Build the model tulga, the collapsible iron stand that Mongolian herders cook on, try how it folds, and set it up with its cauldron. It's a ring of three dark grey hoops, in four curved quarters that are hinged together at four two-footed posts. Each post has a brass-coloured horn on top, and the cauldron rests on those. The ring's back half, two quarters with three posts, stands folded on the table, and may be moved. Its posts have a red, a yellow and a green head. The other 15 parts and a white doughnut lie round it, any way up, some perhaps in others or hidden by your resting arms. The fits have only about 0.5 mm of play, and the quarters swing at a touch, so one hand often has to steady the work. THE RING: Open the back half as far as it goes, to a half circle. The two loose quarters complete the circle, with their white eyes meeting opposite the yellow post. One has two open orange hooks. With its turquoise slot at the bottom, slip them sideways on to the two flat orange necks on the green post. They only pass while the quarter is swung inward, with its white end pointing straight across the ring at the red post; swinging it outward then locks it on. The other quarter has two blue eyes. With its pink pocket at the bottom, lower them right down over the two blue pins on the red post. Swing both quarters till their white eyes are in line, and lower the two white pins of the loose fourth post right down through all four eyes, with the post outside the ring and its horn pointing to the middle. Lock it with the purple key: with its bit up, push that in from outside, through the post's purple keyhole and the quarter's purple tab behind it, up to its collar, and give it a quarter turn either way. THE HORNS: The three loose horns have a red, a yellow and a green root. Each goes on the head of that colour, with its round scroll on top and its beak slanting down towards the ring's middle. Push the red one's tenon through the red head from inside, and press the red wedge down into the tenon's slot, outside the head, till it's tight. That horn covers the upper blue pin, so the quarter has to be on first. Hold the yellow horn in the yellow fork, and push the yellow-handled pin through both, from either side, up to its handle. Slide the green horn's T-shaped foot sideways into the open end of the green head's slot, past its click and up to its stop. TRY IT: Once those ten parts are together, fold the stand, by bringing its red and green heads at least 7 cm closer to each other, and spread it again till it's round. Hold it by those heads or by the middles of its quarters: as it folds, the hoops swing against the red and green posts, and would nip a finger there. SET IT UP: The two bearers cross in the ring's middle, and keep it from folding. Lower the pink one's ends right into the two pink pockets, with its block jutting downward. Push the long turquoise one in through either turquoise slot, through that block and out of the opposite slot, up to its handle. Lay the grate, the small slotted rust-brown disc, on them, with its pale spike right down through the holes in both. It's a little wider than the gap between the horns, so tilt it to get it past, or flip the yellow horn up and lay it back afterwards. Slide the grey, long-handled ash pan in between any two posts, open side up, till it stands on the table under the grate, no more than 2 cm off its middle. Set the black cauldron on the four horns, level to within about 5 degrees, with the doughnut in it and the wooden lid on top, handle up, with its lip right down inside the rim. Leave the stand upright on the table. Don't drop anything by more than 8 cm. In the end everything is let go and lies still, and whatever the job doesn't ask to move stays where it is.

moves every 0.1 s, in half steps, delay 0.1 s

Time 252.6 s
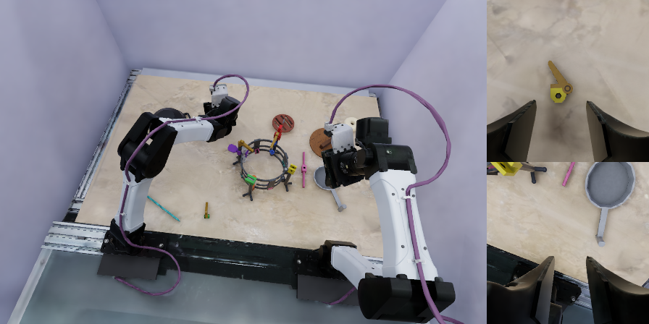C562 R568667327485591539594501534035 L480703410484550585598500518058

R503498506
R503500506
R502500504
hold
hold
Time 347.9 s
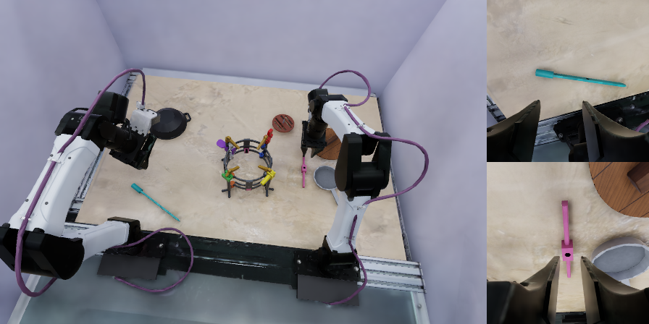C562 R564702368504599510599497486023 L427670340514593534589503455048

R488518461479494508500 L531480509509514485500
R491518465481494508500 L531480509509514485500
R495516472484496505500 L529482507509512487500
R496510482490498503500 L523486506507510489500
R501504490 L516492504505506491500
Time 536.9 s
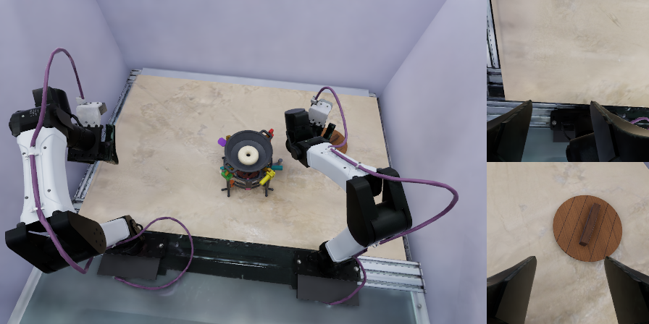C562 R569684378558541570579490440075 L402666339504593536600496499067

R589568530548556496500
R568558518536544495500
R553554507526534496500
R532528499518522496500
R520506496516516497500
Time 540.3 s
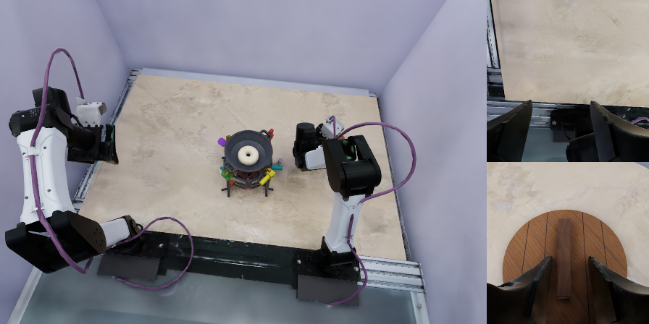C562 R590707385579526555557500418040 L402666339504593536600496499067

R510506525
R508502523
R504500520
R500498518
R500500518
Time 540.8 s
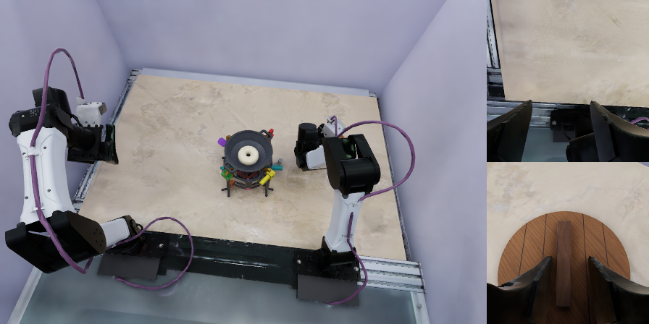C562 R591708386579526555557500418040 L402666339504593536600496499067

R501500516
R499500516
R501500514
R501500508
R502500504
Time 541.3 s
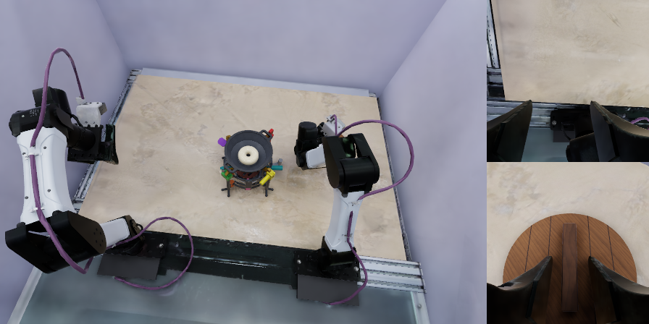C562 R591708388579525556558501418040 L402666339504593536600496499067

hold
hold
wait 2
R500500500500500502460
R500500500500500502460
R500500500500500502473
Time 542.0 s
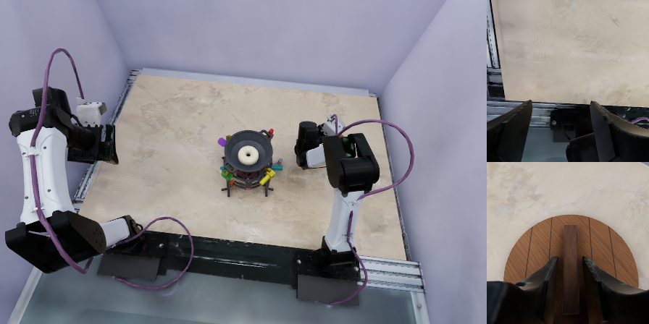C562 R591708388579525556558501418015 L402666339504593536600496499067

R500500498500500502486
R500500498500500502486
R500500498500500500486
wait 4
R499484494496500500490
R499468490492500501490
R484436483490494499490
R470402479492490499490
R441368473498480498490
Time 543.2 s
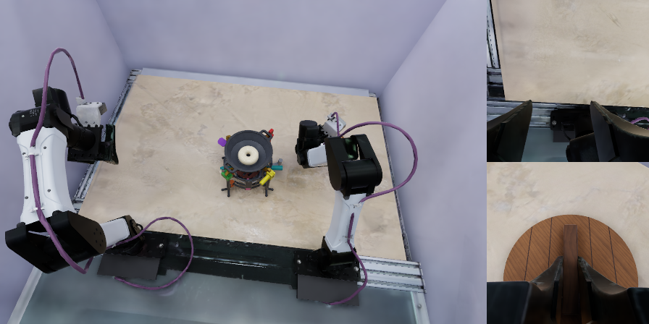C562 R591704386578529556559496419015 L402666339504593536600496499067

R416350466500474498490
R391354456498466496490
R385370447493462495490
R388386438489462493490
R388394438489460491490
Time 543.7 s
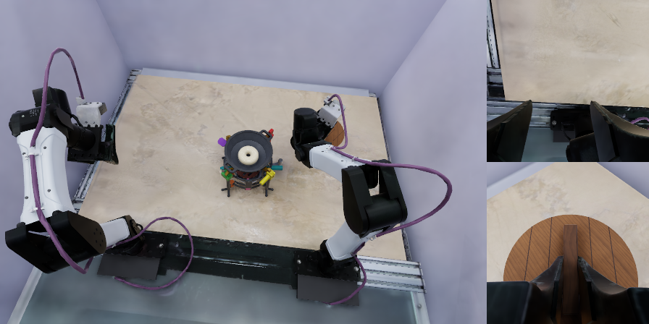C562 R573675381565527571574502432015 L402666339504593536600496499067

R380394439491458491490
R370388444497456492490
R360390445502454496490
R356398443504452496490
R350420440506450497490
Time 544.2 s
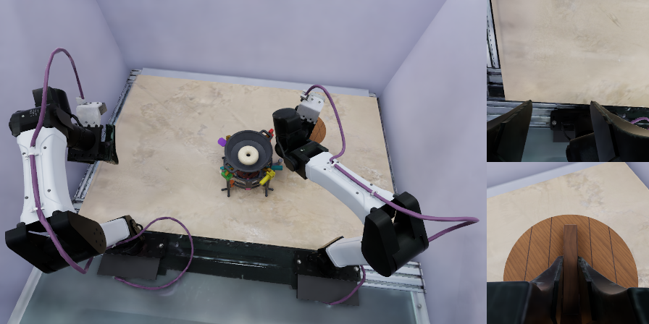C562 R547658371541528587590500457015 L402666339504593536600496499067

R346434438506448497490
R342458438508448499490
R340468441510448503490
R363492449511456505490
R382510461513464507490
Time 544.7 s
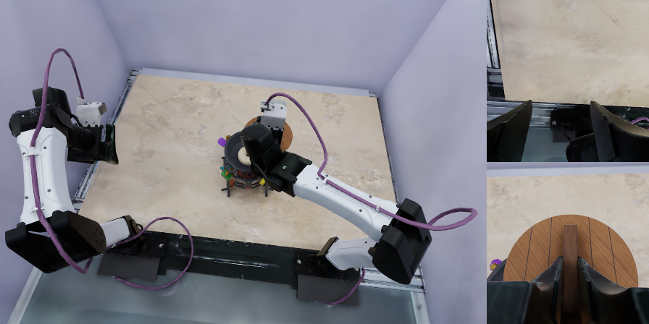C562 R519653360513528595599499487015 L402666339504593536600496499067

R428540477508478503490
R463570487502488496490
R485552493502494496490
R488520497
R488494499508498503490
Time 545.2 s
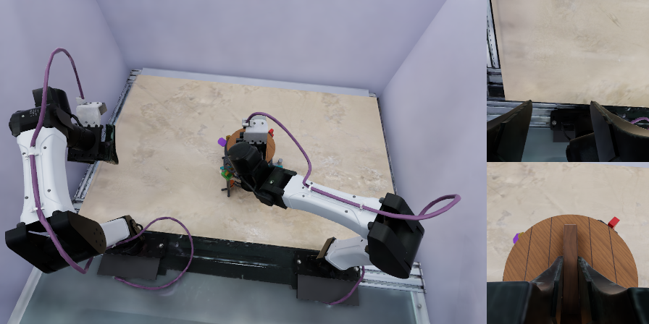C562 R510663355501529596600498499015 L402666339504593536600496499067

R488486501508498503490
R490490499506498501490
R490492499506498501490
R492494497
R494498497
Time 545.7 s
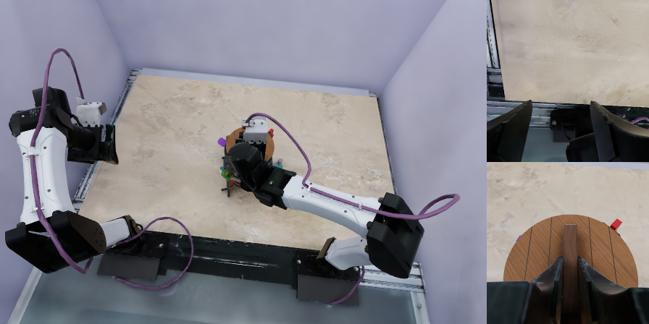C562 R508661356500526597600500501015 L402666339504593536600496499067

hold
hold
R504500502
R504500502
hold
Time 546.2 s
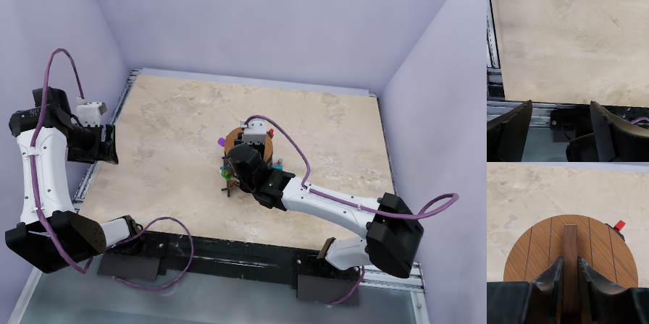C562 R508661355499525597600500501015 L402666339504593536600496499067

hold
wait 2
R502508498
R502514498
R502520496500500498490
R500520496
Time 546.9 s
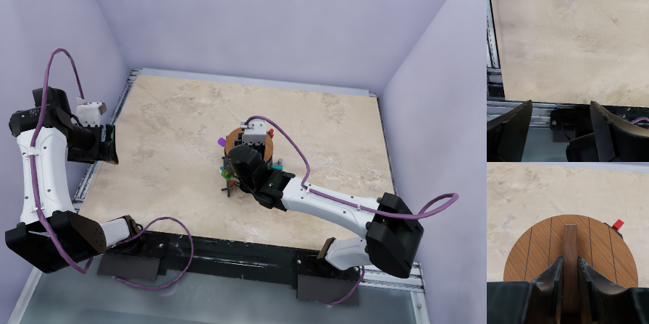C562 R508663355500525597600499500015 L402666339504593536600496499067

R498512498
R496502500
R496496500
R498496500
hold
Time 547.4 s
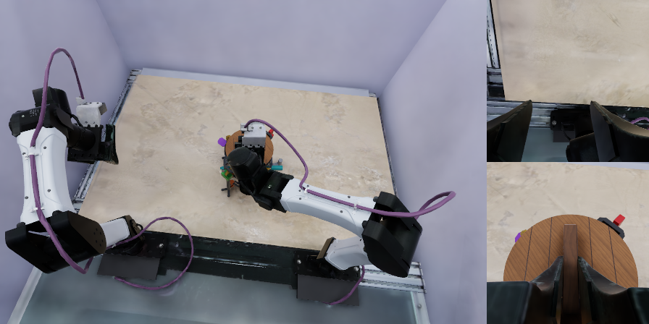C562 R508664355500525597600498500015 L402666339504593536600496499067

hold
R498504498
R498510498
R498514496502498502490
R498516498
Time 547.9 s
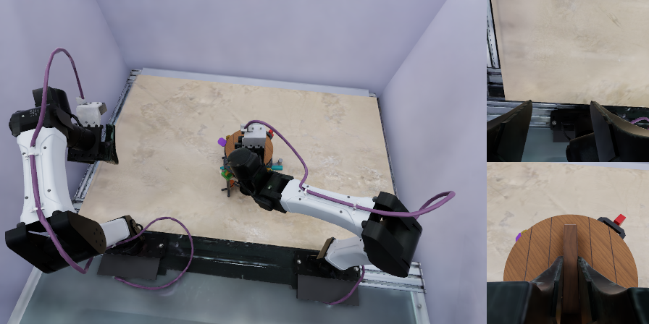C562 R508665355500525597600499500015 L402666339504593536600496499067

R498512498
R498506500
R498506500
R500504500
R500504500
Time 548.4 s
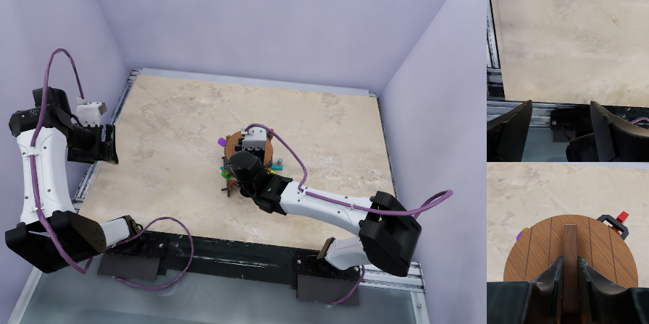C562 R508666355499524597600500501015 L402666339504593536600496499067

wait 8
R500504500500500498526
R500504500500500498526
R502504500500500498524
R504504498
R503498492498502498500
R505492486
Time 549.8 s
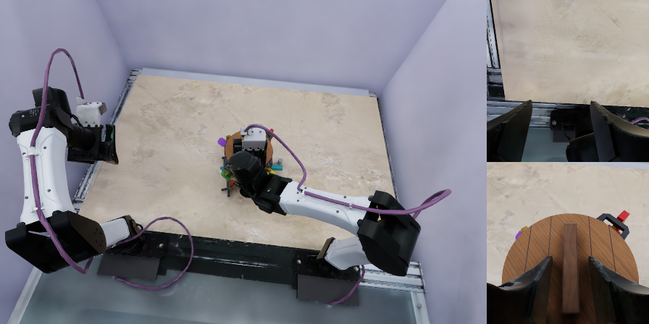C562 R508667355499524597600499501040 L402666339504593536600496499067

R504488478
R506484473
R509476465498502500500
R512470459496504500500
R514462453
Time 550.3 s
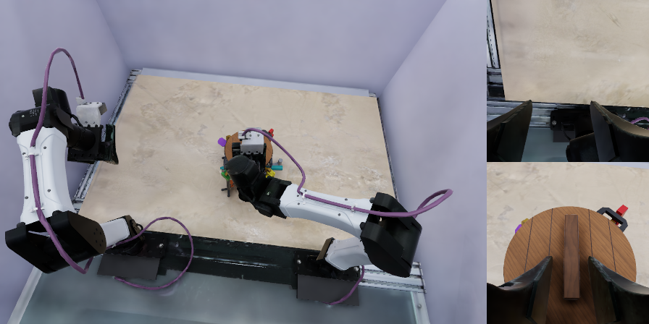C562 R508667350500525597600496502040 L402666339504593536600496499067

R513454451498504502500
R516452454496502498500
R522454458493502495500
R545464466482502484500
R565474470473500474500
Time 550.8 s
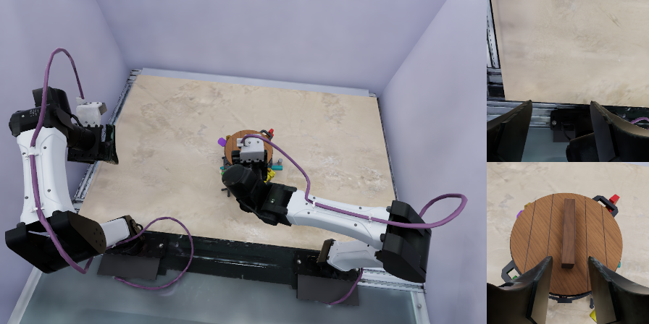C562 R509663342499528596599490504040 L402666339504593536600496499067

R587480468463496465500
R599488463452492462500
R616496457438488462500
R626500446428484463500
R633506439419476471500
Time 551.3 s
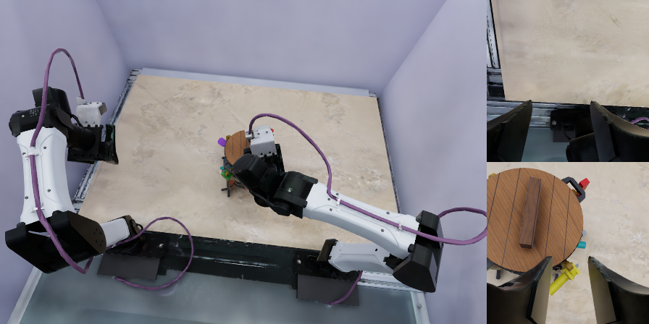C562 R525660339505551586596473511040 L402666339504593536600496499067

R636508433416472480500
R630512434421470495500
R616514435428468507500
R599516441440468520500
R583514446450470529500
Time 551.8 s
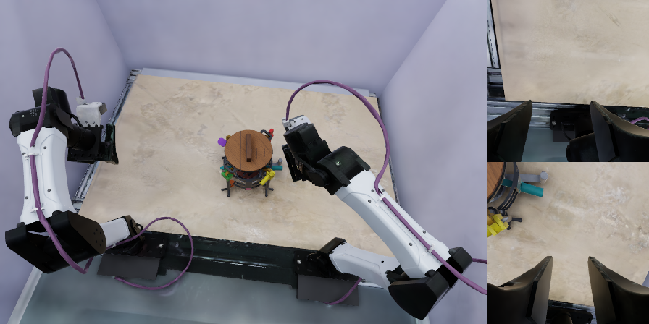C562 R552663333505582557593476527040 L402666339504593536600496499067

R566508456463476532500
R555506461473478533500
R539504468483486528500
R532504473488492523500
R510502479492492519500
